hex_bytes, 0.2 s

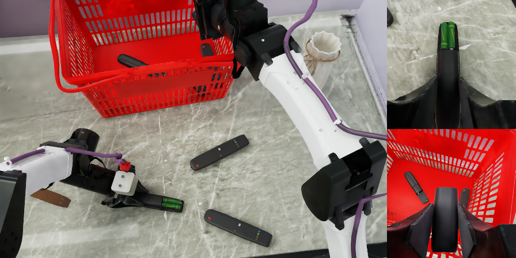R 23 594 570, -41 38 83, 90 0 44, 34. L -126 842 235, 88 45 -17, -19 0 -98, 32. Camera 870, 0 90 44, 100 0 0

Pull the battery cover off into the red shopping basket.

7EE8058037F87ED804FFF800800800800800800FFF
